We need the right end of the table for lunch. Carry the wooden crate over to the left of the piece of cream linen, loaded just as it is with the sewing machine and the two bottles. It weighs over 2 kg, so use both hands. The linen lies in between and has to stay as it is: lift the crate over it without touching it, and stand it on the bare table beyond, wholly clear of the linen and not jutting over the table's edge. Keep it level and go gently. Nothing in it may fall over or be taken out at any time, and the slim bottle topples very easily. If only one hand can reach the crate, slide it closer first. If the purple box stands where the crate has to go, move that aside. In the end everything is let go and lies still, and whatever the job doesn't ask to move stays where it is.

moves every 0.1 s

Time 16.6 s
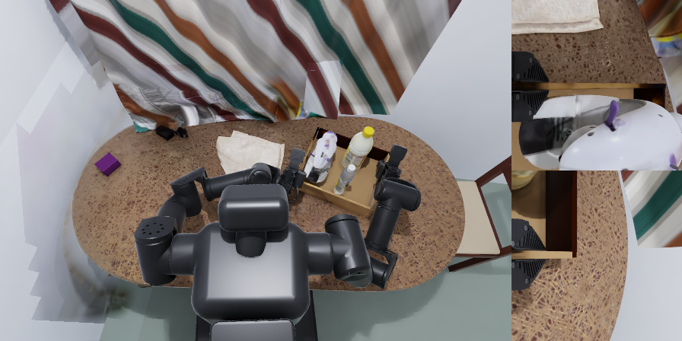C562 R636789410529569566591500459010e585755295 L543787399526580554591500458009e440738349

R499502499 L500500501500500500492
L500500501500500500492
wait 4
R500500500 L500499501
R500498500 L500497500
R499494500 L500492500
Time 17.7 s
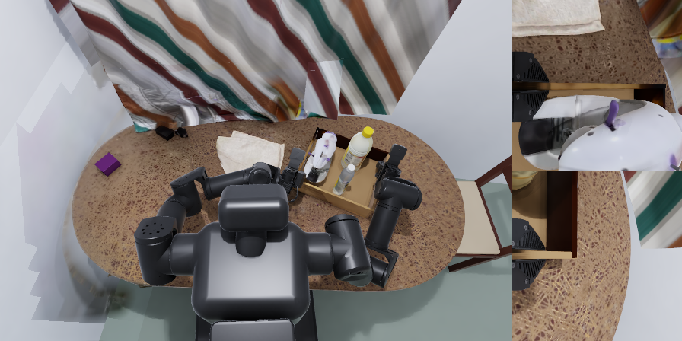C562 R635789408529571564591500460010e585755296 L542786398525581553591500458009e439737350

R501476502 L501477502e497485512
R502470505503500499492e508496504 L502472504
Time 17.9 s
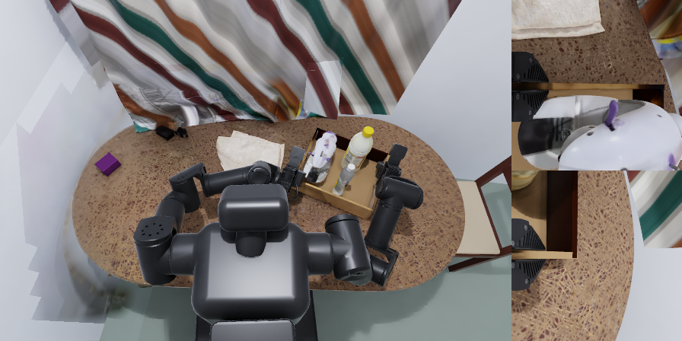C562 R635788407528572563591500459010e586754297 L542783397524582553591500458009e439735351

R503465508504500498492e510495505 L502470504
R503467508504500498492 L503473504
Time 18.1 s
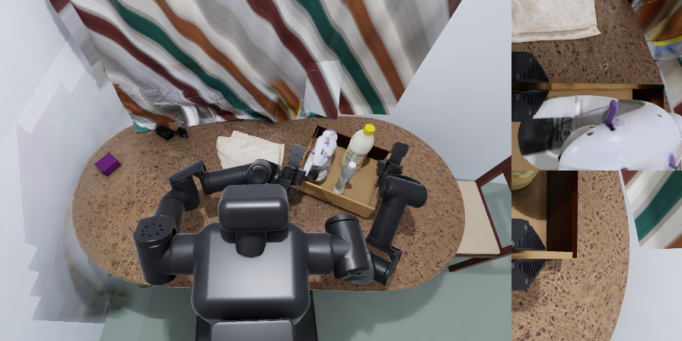C562 R635784407528572563591500460010e587754298 L541779397524581553591500458009e438734352

R503471507504500498492 L503477504
R503475507504500498492 L503481504e498484511
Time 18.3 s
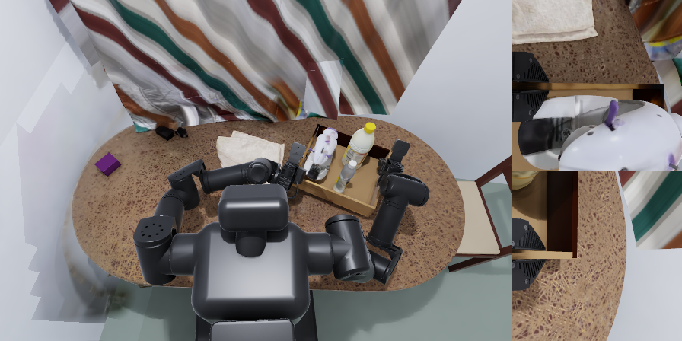C562 R634782407528572563591500460010e588753299 L541777397524581553591500458009e438732353

R503477507504500498492 L503483504e497482512
R503480507504500498492e507497499 L503486504
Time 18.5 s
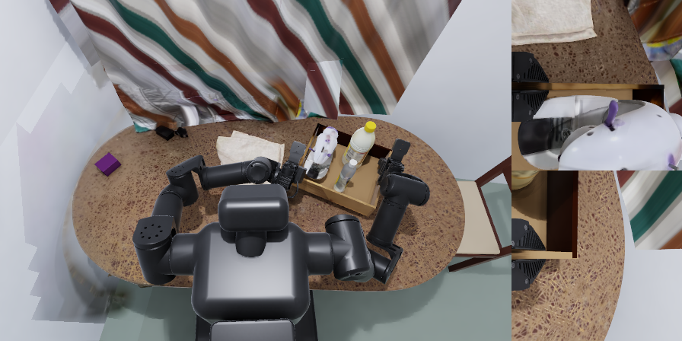C562 R634780408528572563591500460010e588753299 L541776398524581553591500458009e438730355

R504483507504500499492e506497498 L503489503
R503486506504500499492 L503491502
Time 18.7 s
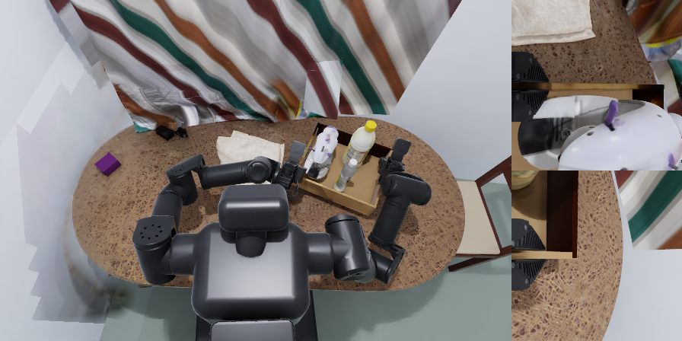C562 R634780408528572564592500460010e589753299 L541775398525581553591500458009e437729355

R503487506504500499492 L503492503
R504486506504500498491 L504491503
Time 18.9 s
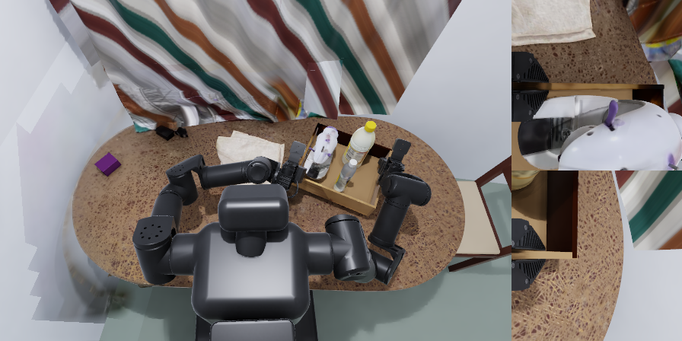C562 R634780408528572564592500460010e589753299 L541776398524581553591501458009e437729355

R504485506504500498491 L504491503
R504485506503501498491 L504491503
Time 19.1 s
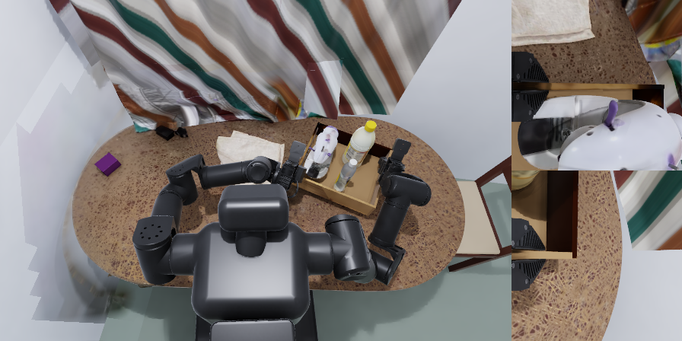C562 R634779408528571565592500460010e589753299 L541775398525581554591501458009e437729356

R503488505 L503492502
R502492503 L503495500
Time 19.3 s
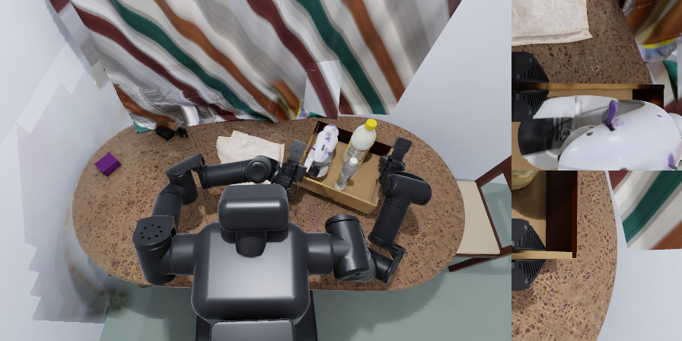C562 R635777409529570565591500460010e589753299 L542774399525580554591500458009e437729356

R502496501 L502497499
R501498501 L501498499
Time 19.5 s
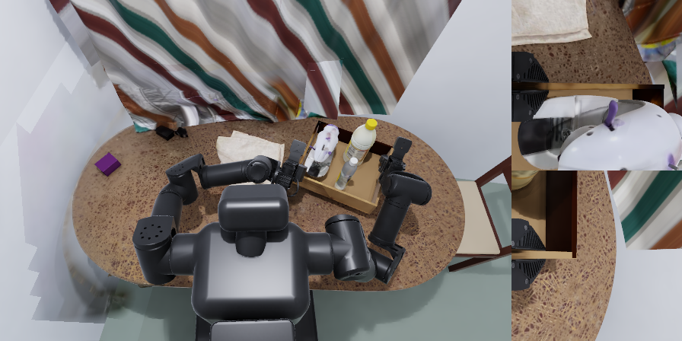C562 R635777409529570566591500459010e589753299 L542774399525580554591500458009e437729356

hold
hold
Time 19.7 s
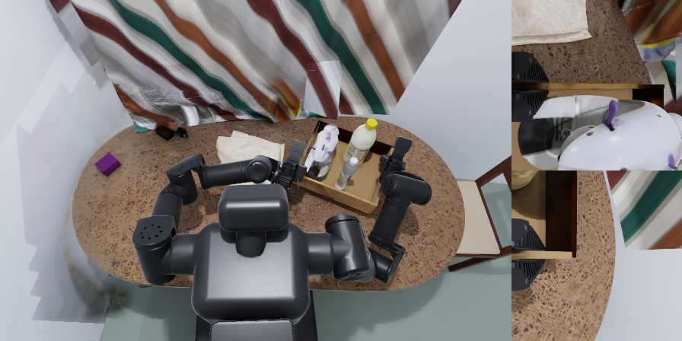C562 R635776409529569566591500459010e589753299 L542774399525580554591500458009e437729356

hold
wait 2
R493500500 L493500499
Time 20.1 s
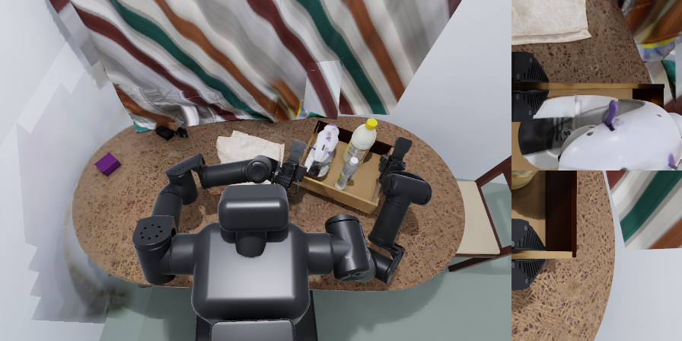C562 R635776409530569566591500459009e588753300 L542773398526580554591500458009e437729356

R486500501 L486500499500499500492
R474500505500498501492 L474500500500498500492
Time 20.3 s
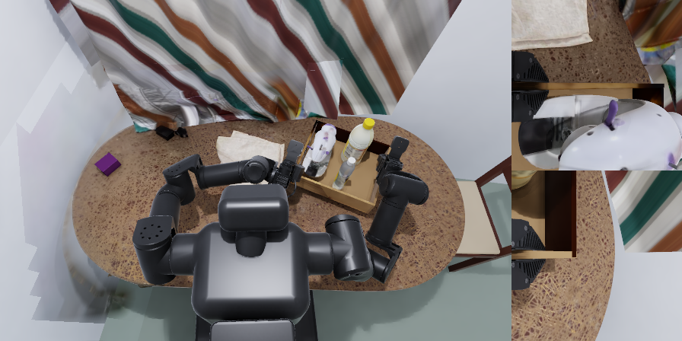C562 R631776410529569566591500459009e587754300 L538773398525580555591500458009e434729356

R466500507500497501492e490505502 L467500500499497500492e469496501
R476500505e497501499 L477500501e478492503
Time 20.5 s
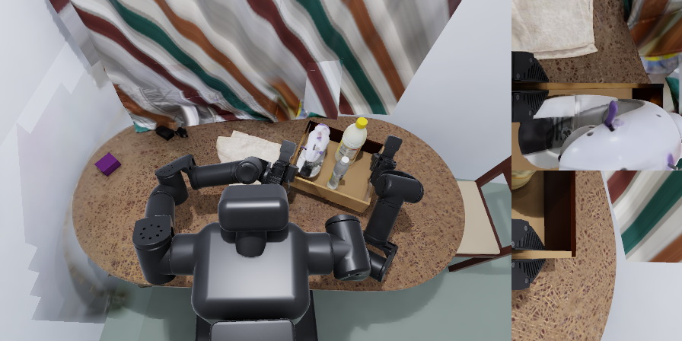C562 R625776411528569567592501461009e585755301 L532773398525580554592499460009e428728355

R476501506500498500493 L477500502501498501492
R470501508499497500492 L471501502501498500492
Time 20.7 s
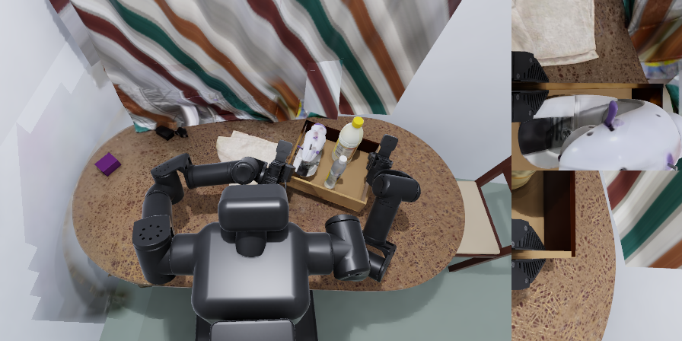C562 R621775412528569567592500462009e583755301 L528772398524580555592499461010e424727355

R464501510499496500493 L465502503500497501492
R465500510500497500493e494502504 L466501503500497501492
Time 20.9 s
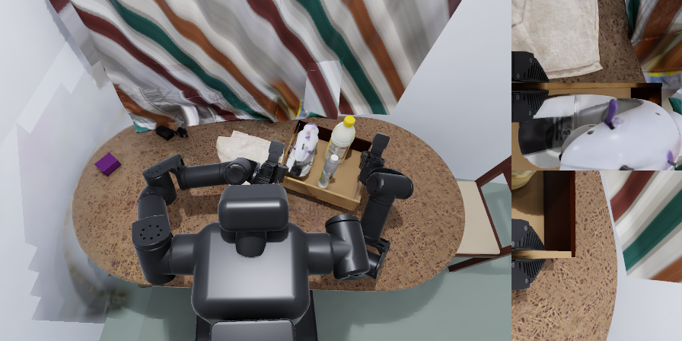C562 R614775414527569567593500463009e581756303 L521772398523580556593500462010e418727354

R463499511500497500492e495502503 L465500503500496500492
R465501510499496501493 L466501502500496500492e470491495
